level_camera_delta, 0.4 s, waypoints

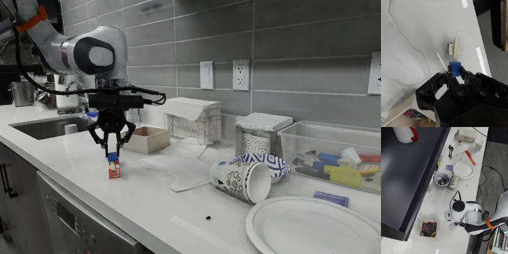R -238 235 715, -7 100 -4, -94 -8 -33, 28. Camera 288, -1 22 97, 100 3 0

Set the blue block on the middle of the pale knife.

R499496497501500500472
